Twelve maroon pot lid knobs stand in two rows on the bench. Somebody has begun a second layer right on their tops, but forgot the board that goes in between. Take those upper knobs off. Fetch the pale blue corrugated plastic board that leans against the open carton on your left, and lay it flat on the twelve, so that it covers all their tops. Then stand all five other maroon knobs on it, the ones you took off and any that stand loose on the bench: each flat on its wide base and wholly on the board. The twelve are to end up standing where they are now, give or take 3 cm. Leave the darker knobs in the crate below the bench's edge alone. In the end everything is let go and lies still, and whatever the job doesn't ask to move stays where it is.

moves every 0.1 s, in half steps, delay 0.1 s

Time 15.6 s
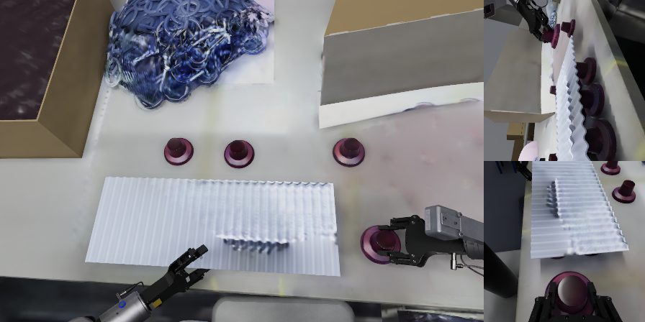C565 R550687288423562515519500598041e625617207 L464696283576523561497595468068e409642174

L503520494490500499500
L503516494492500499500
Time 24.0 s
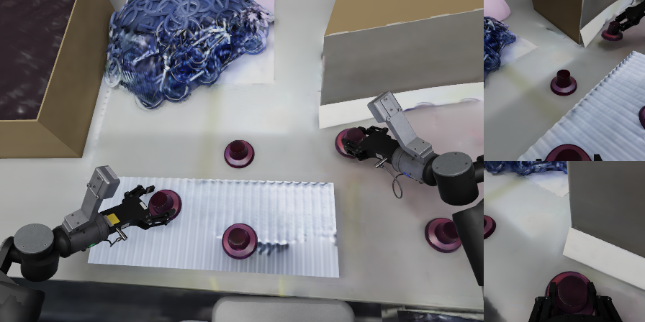C565 R544694350453561564581500559041e596660230 L438693314559562553567500426069e391643198

R434472445500476500490 L500446502500502500500
R414468429500470498490 L507444507500504500500
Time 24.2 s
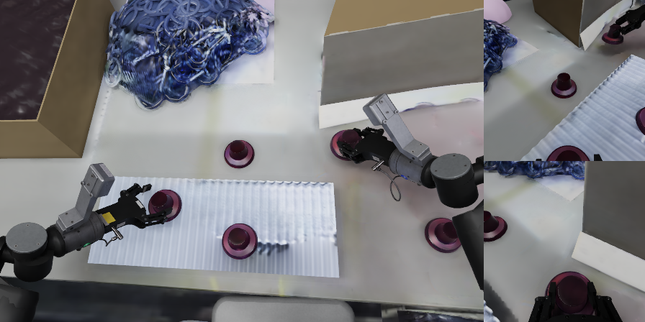C565 R538691345449561560576500565041e597659229 L438688314559562552567499426069e390642199

R405472420500468498490 L534470536502506502500
R400478419500468500490 L561500562502506502500
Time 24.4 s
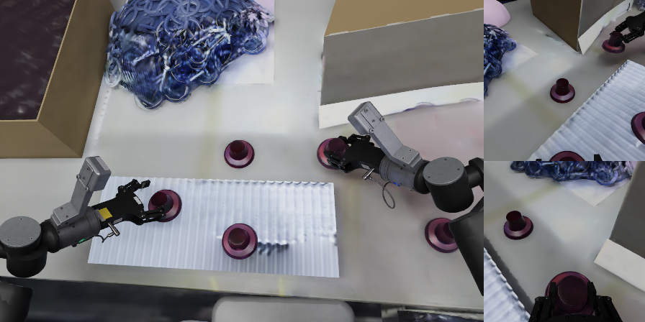C565 R528688337442561554568500573041e598659228 L440684317559562552566500425069e389642203

R400490417500468500490 L580520572500508500500
R400496417500468500490 L585524581500508500500
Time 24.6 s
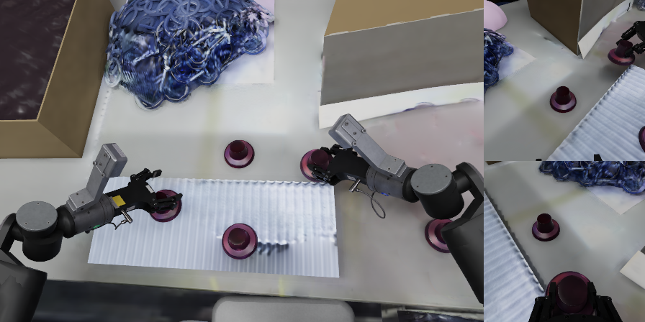C565 R518686329436561547559500580041e598658228 L448687324560562550564500423069e389645212

R400502417500470500490 L586524583502508498500
R398502417500472500490 L588522583502506498500
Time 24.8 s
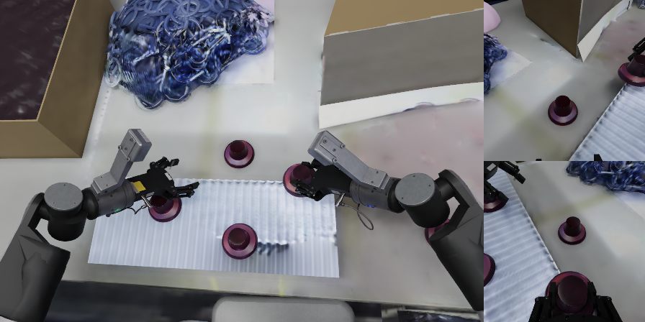C565 R508687320432562540551500586041e598659228 L456690332562562548562500421069e392650222

R414514431500472500490 L568516567
R432526447500470500490 L552508549502504498500
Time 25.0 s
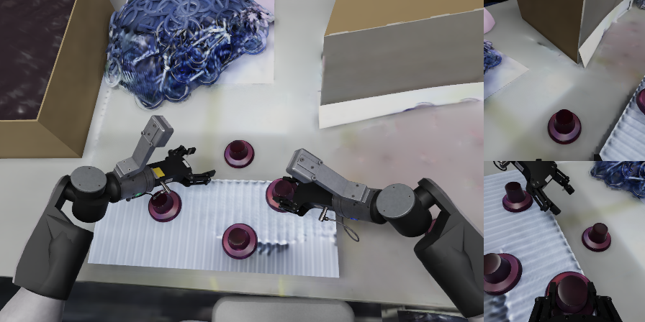C565 R499688312428562533541500591041e597659230 L464692339563562547561500420069e396653230

R467534475500482500490 L525504525
R491532493500494500490 L509500507
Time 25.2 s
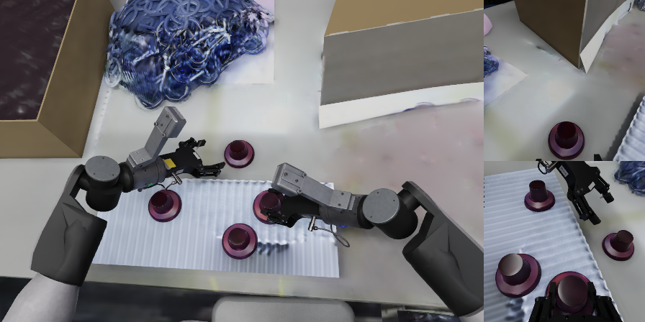C565 R495691309426561527534500594041e596659231 L467693342563561547560500420069e398655233

R500522500498498500530
R500512496498500500530
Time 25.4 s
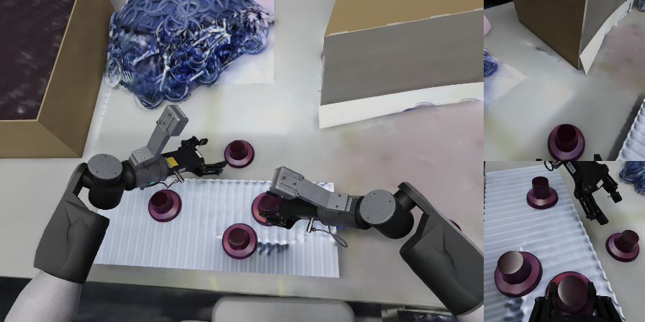C565 R495693310426562526534500594044e596660231 L467693342563561547560500420069e399655234

R498504498500500500526
R498502496500500500508
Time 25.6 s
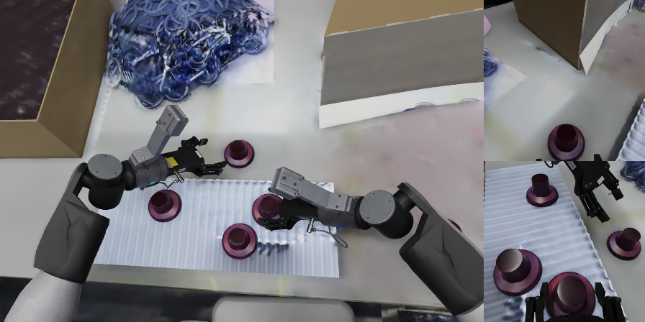C565 R495694310426562527534500594068e596660231 L467693342563561547560500420069e399655234

hold
hold
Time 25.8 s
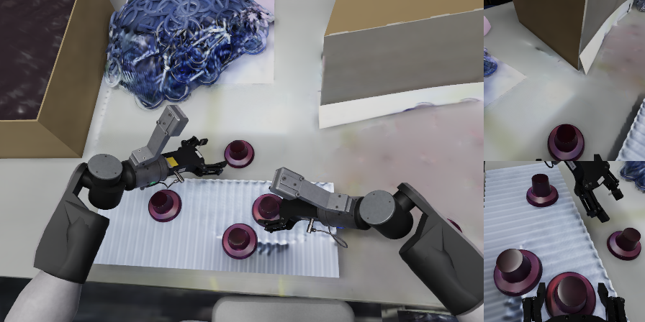C565 R495694309426562527534500594069e596660231 L467693342563561547560500420069e399655234

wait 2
R506478497 L511514509
R512454497 L522528518
R547440493502506500500 L541548526
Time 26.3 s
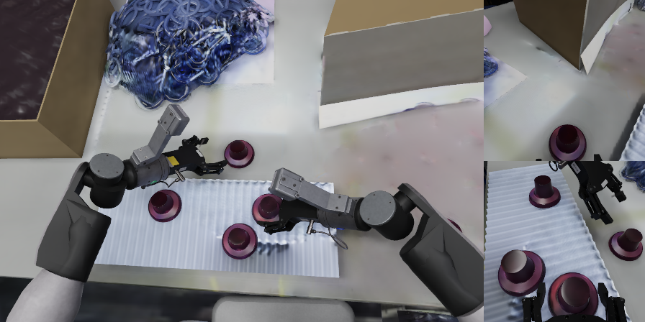C565 R495690308426562526534501594069e597659230 L469696344563561547560500420069e401656236

R581438487502512500500 L550558533
R612476479500514498500 L545548527
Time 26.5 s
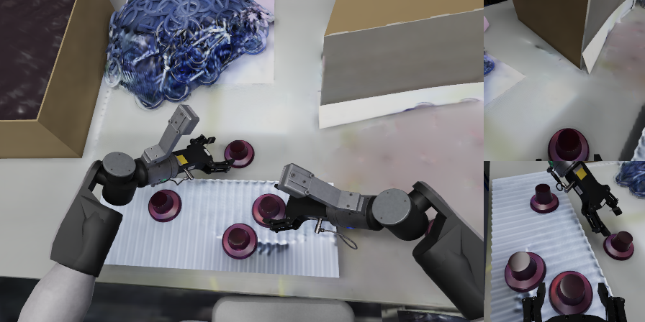C565 R503683307426561529537501593069e602656226 L473702348563561547560500420069e405658238

R626506478500514498500 L535534522
R636524473498514496500 L526524519500500500486
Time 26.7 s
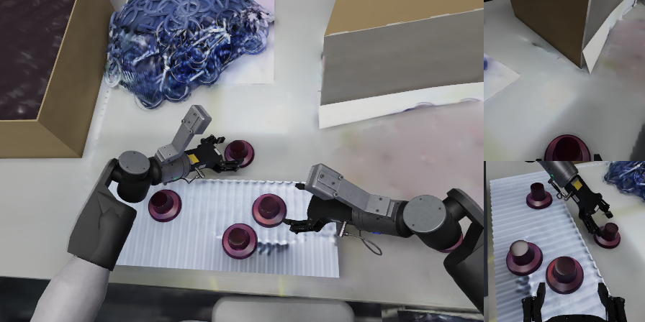C565 R515682305427560533541500591069e608650218 L476705350563561547560500420069e408660241

R636526471498514496500 L524522515500500500486
R635526469498512496500 L515510508500500500460
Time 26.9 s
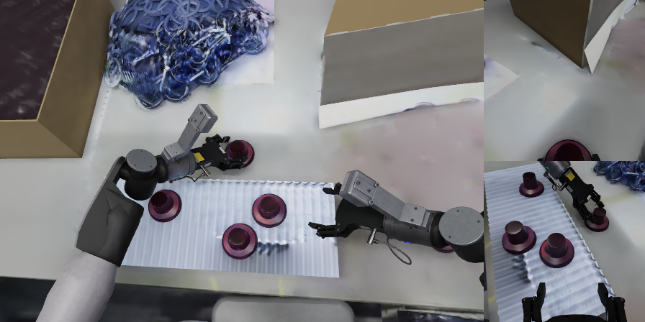C565 R528683303429560537546500589069e614642208 L479707352563561547560500420058e410660243

R633528467498512496500 L506502501498500500460
R635530467496514496500 L502498500500500500460
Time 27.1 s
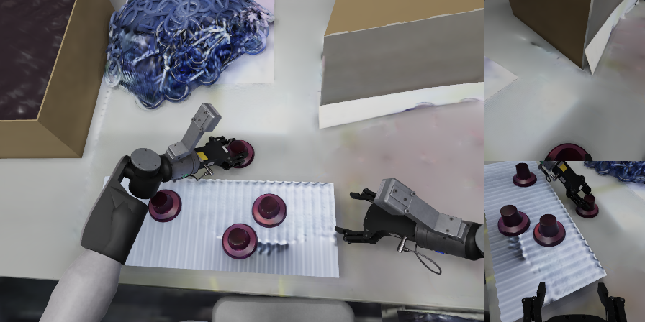C565 R541684301430560540549499587069e617635200 L479708352563562547560500420041e411661243

R635528467494514497500 L502498500500500500460
R636526471496514498500 L502480500500500500460
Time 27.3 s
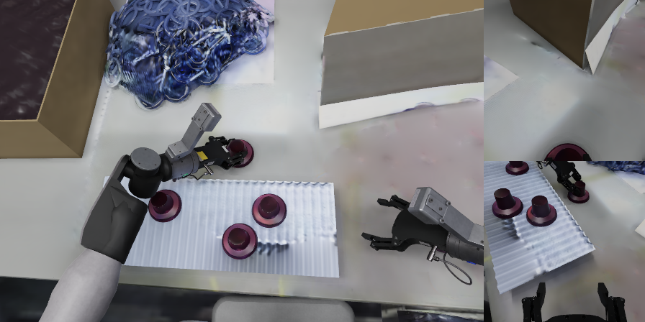C565 R554687297432561541552500585069e617631193 L479708352563561547560500420041e411660244

R634522473498514498500e473500441 L502462500500500500460
R634522473498516498500e473506453 L502438502
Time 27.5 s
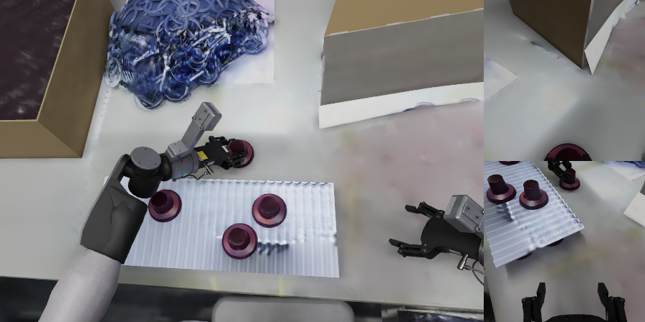C565 R567689294434562543555500583069e614630187 L479705352563562547560500420041e410660244

R634516477500516500500 L500426502
R632518475500516500500 L500450502
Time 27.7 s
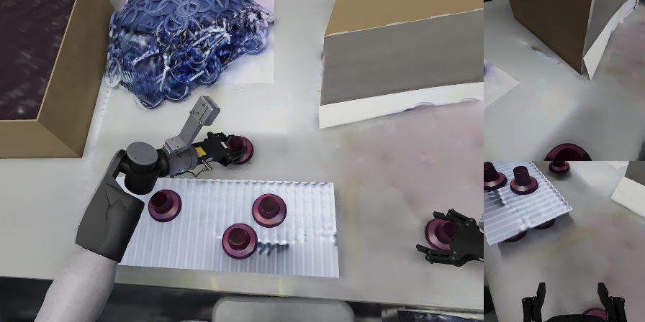C565 R580690291436561547559500581069e612630183 L479698351563562547560499420041e409659244

R630516477500516500500 L500480504
R603512483498512500500
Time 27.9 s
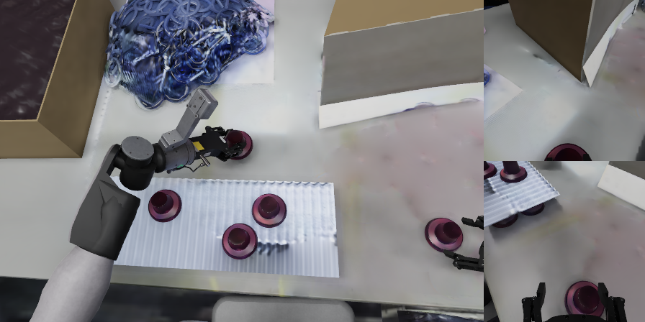C565 R593692289438561550563500578069e612630182 L479695352563561547560500420041e409659244

R577508489500508498500e513480505
R540502496e513482505
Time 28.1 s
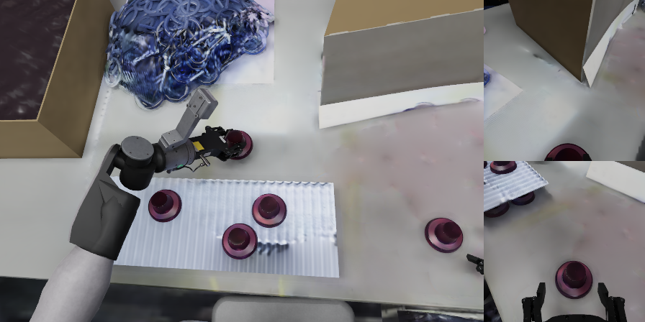C565 R600693288440561552565500576069e612629182 L479695352563561547560500420041e409659244

R516504496
hold
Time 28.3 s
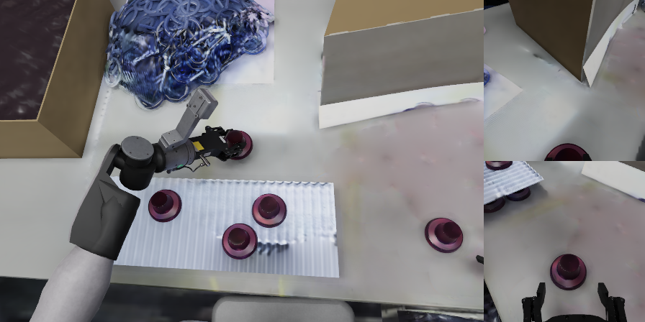C565 R602693287441562552566500576069e613628182 L479695352563562547560500420041e409659244

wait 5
R489512511 L495484476500506500490
R480526520 L489470453500512500490
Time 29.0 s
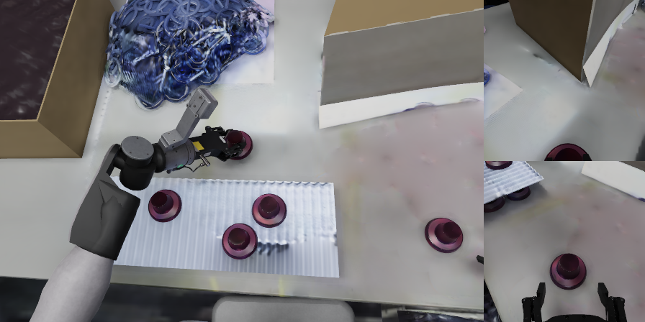C565 R602694288441562552566499575069e613628183 L480694350564561546558499419041e407658243

R463546528 L471460419500518502490
R454556537 L464460391500524502490
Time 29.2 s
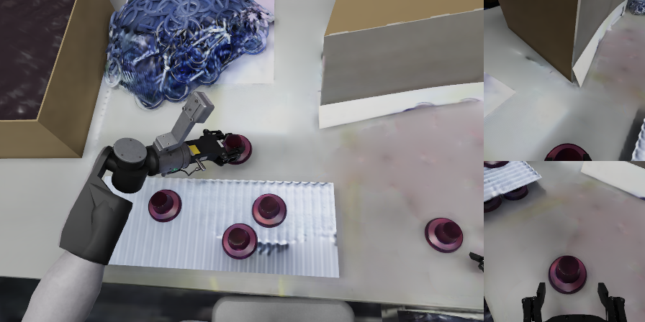C565 R599699291441562552566499575069e614629185 L478690342568561541553499415041e402656239

R457546533 L458476376500526502490
R469532526 L458494372500524502490
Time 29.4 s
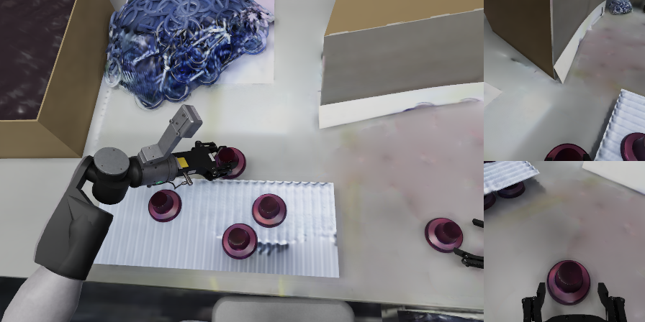C565 R594704294441562552566500575069e615631188 L474686330571561535544500410041e395651232

R476524523500500500486 L461520388500524502490
R478520521500500500486 L469536405500524502490
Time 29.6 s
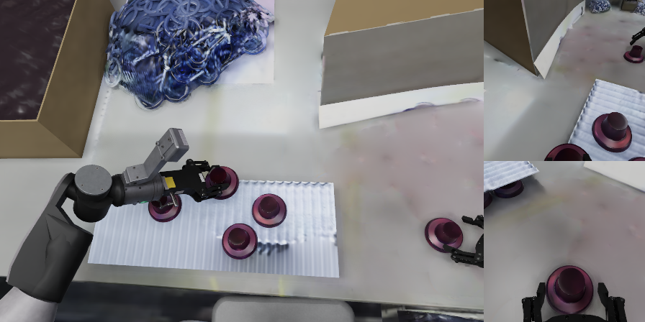C565 R592707296441562552566500575065e615633191 L471686318574560529535501407041e389646225

R487508511500500500460 L480542448498514502490
R496500504500500500460 L492540481498506502490
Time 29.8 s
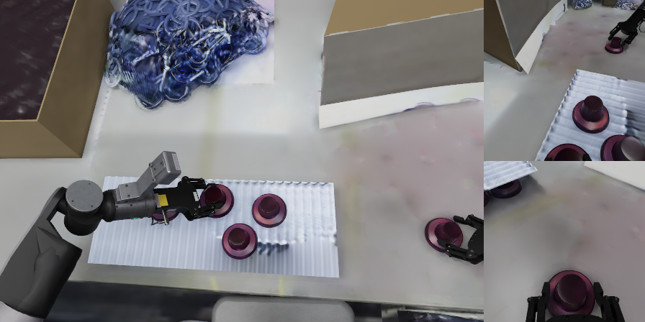C565 R591708297441562552566500575045e615633192 L469690312576561524530500405041e387644221

R498498502500500500460 L498526496498502502530
R498496502500500500460 L502510498498500500530
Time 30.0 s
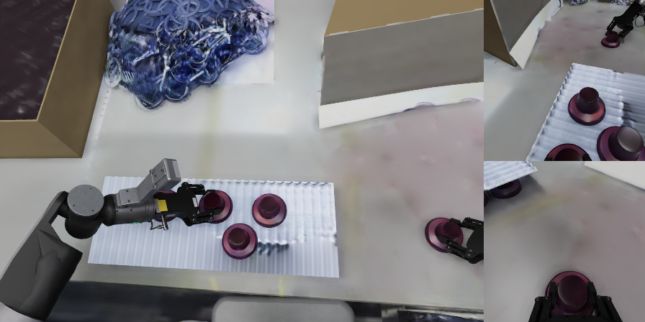C565 R591708297441562552566500575041e615634192 L468693311575562523529500404044e387644221

R498478502500500500460 L500502502500500500526
R500460502500500500460 L498504500500500500508
